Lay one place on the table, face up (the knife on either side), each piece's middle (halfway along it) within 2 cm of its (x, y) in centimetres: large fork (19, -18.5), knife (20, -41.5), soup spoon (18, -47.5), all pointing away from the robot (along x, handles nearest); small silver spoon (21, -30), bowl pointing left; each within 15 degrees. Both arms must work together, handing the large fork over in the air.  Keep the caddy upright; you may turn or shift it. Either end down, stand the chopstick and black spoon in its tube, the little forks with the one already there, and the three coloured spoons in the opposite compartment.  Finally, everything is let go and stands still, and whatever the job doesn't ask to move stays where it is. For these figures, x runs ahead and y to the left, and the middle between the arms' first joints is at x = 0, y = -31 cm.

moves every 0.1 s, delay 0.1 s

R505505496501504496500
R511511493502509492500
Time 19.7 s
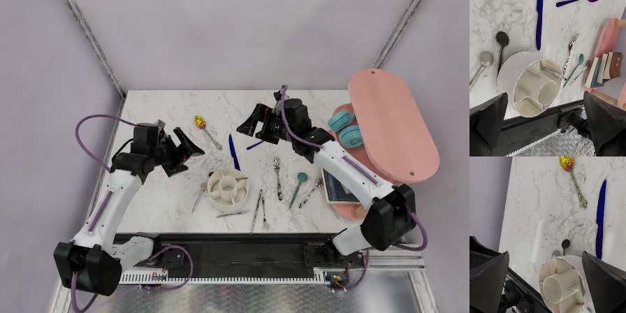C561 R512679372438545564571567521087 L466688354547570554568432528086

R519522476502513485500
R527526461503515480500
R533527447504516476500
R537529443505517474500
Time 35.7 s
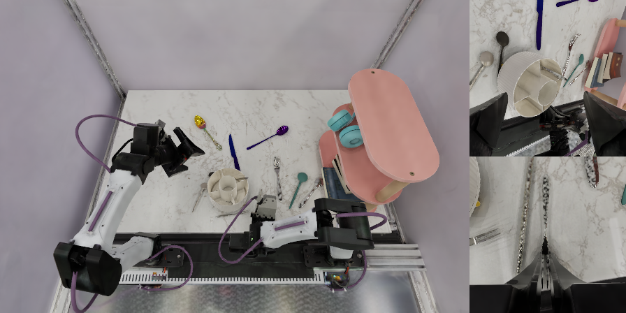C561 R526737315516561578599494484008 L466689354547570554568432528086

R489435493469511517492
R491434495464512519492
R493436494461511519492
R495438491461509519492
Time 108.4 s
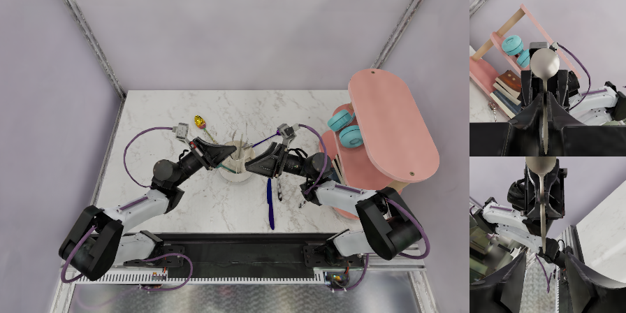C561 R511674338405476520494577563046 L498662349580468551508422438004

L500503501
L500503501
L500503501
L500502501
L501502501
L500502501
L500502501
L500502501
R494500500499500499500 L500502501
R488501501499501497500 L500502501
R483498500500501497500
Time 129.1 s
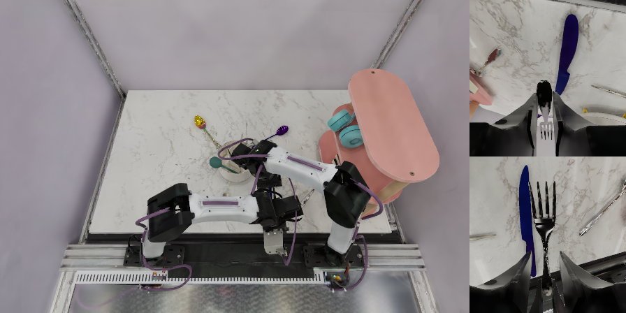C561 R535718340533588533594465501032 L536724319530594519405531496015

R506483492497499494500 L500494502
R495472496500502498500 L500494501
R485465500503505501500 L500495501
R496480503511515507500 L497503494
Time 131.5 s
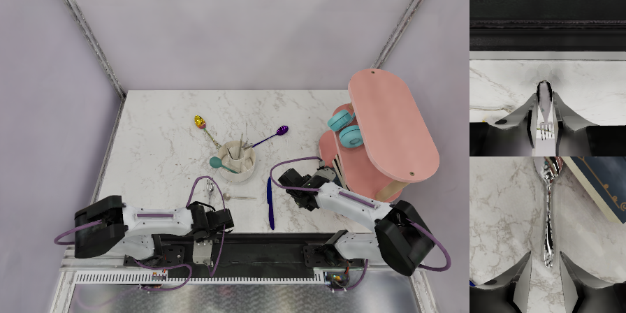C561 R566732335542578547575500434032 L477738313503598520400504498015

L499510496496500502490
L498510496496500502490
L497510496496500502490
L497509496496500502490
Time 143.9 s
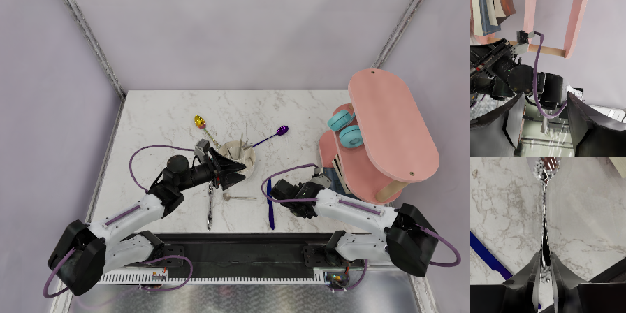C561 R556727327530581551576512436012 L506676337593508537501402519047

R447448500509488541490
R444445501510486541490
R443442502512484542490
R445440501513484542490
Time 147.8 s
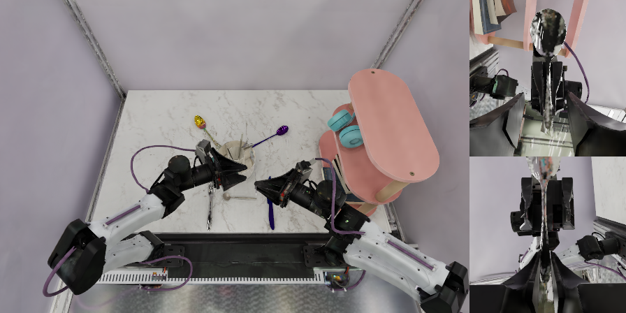C561 R518674323419511558502598483012 L507677336593509536502402520047

L519496505502498499500
L516493507502497498500
L513492507503497497500
L512491506503497497500
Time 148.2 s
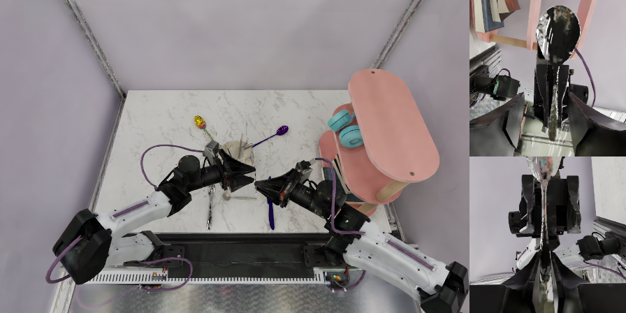C561 R518674323419511558502598483012 L513678336593511535504402521047

L509492505503497497500
L505492505502498497500
L503492504502498497500
L503492504502498497500
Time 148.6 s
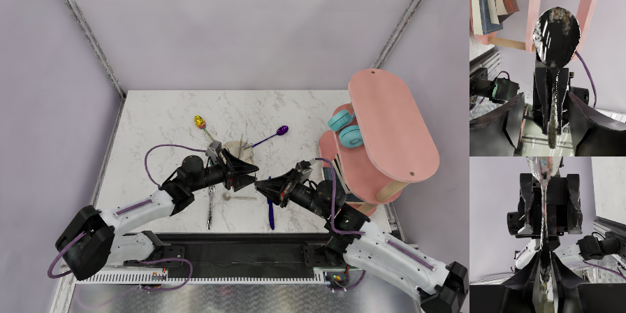C561 R518674323419511558502598483012 L515678336593511535503402521047

L503492504502498497500
L503493504502498497500
L502494503502499498460
L501495502501499499460
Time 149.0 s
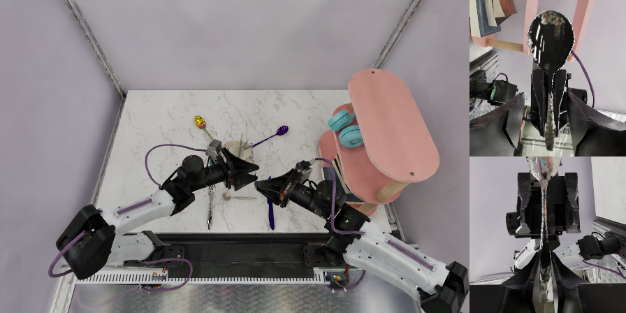C561 R518674323419512558502598483012 L515677337593509537502402520042

L501497500501500499464
L500500500500500500492
L500501499500500500493
L500500499500500500493
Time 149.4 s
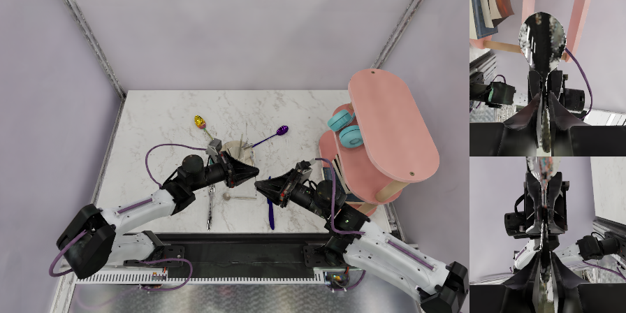C561 R518674323419512558502598482012 L516676338592508537501402519007

L500500499500500500493
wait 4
R500499500500500500527
R500499500500500500527
R500499500500500500525
hold
L499501502
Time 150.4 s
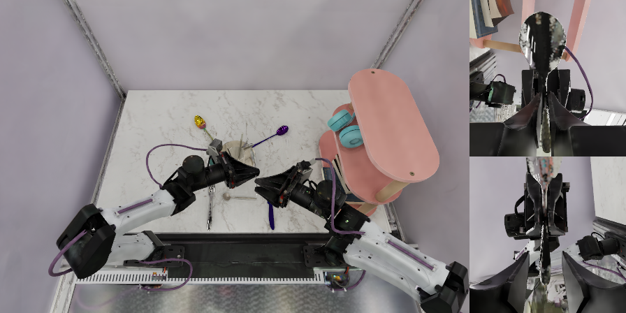C561 R518674323419512558502598482038 L516676337593508537501402519007

L499501501
hold
L499501501
L499500501
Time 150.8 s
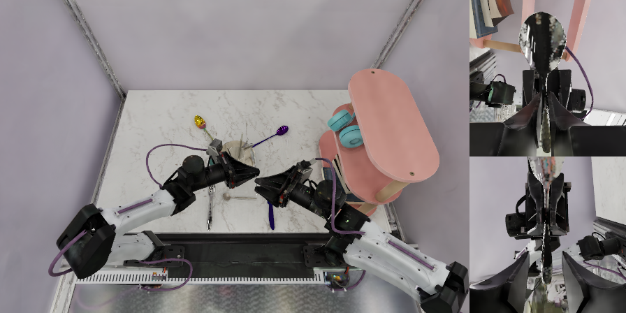C561 R518674323419512558502598483038 L516676337593508537501402519007

R507505494498496499500
R513508489497493498500
R524512490496493497500
R532514493495495497500
R531523517491501488500
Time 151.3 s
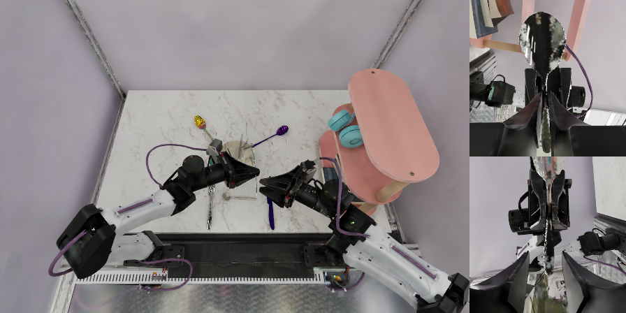C561 R523672322418511556501598482038 L516676337593508537501402519007

R525531538487506480500
R514536559480509474500 L503517500499500510493
R506535568477510472500 L507534499498501519493
R504535571476510472500 L512551500498501533493
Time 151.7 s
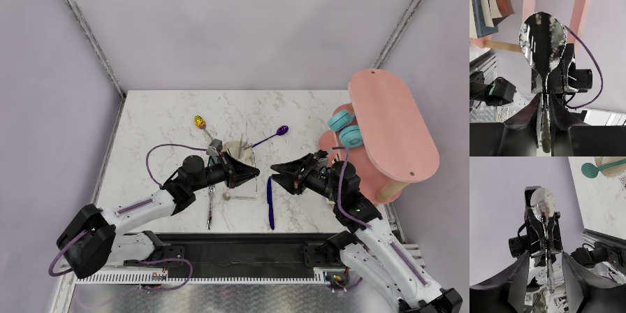C561 R530675336427529562512595470038 L516677337592510537503402519007

R508535573478513472500 L517561499499501542493
R512535573480514472500 L520565497500503549493
R514534571481513472500 L517568494500504552493
R512533565482511475500 L514567494500503553493
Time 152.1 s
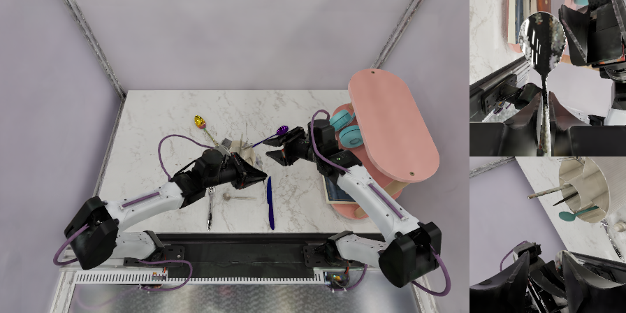C561 R527681362444558559530581449038 L524686338586537536532407519007

R511531559483509478500 L510566492499503553493
R511527547487508482500 L507564491500503553493
R511522540490506485500 L503563491500504554493
R512519527493505488500 L499562490501505554493
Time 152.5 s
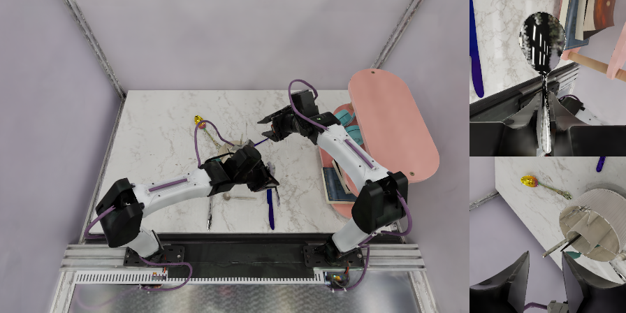C561 R525686384460573556538568437038 L535698337564569533568429517007

R513517518494504490500 L495561488502506555493
R514516507494504492500 L492560487503507554493
R514514501495503494500 L490558486504508553493
R513512498496502495500 L492554486504508546493
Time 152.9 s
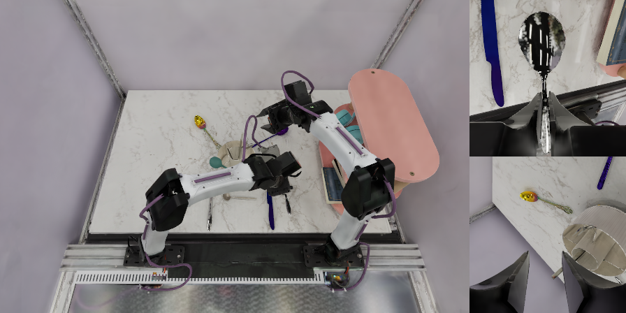C561 R525687391467576555540564435038 L546712335533589532592462512007

R512511497496501496500 L493549487503508540493
R511511497496501496500 L491545490503506531493
R511511497496501496500 L491542494504505524493
R509510498497501497500 L483538496503503518493
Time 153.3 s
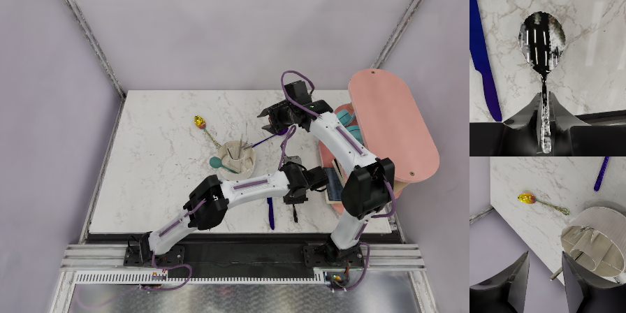C561 R526688391468578554540563434038 L554727333511594533599487505007

R506508498498501498500 L481533498502503514493
R503506499 L482526498502502511493
R501505498 L482525498502502510493
R500505498 L483521498501502510493
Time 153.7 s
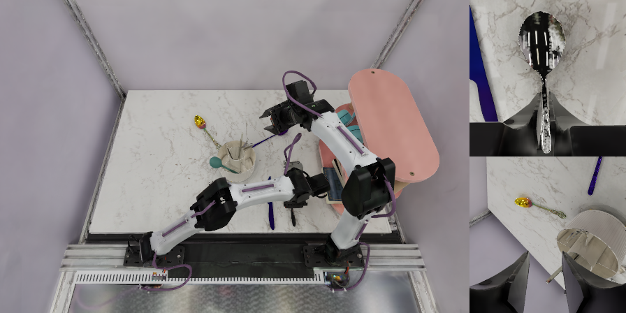C561 R527689391470579554541562433038 L554734332506594534600492504007

R500505498 L483517497501502510493
R500505498 L484514497501502510493
R500503499 L483513497501502510493
L483513497501502510493
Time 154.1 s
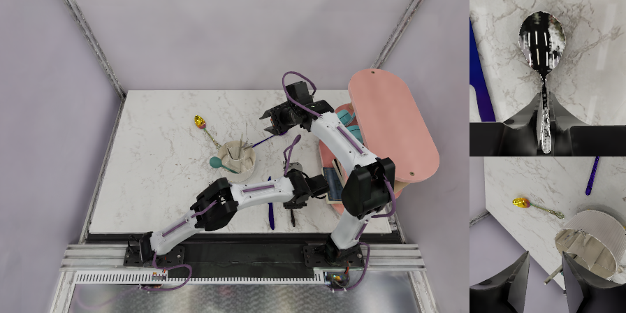C561 R528690390470579553541561432038 L554735333506594535600492504007

L483513496500502510493
L484512496500502509516
L485510495500502508516
L488506496500502506514
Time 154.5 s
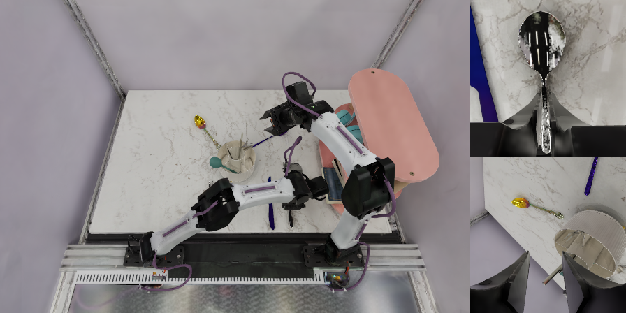C561 R528690390471580553541561432038 L552738333502594535600497503014

L493502498499501503500
L495501499
L496501499
L496501499
